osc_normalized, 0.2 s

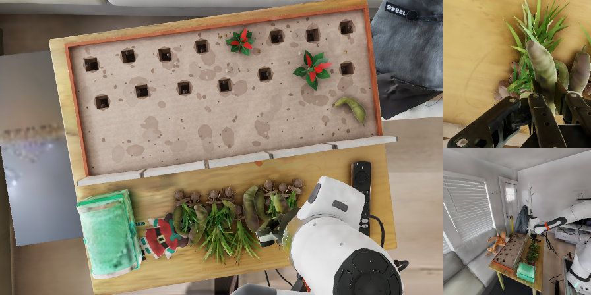R 434 -44 65, -3 3 -100, -35 94 3, 17. Camera 602 102 777, -6 -5 -100, 0 -100 5

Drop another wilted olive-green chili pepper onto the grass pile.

[0.000, 0.000, -0.032, 0.001, -0.002, -0.012, 1.00]
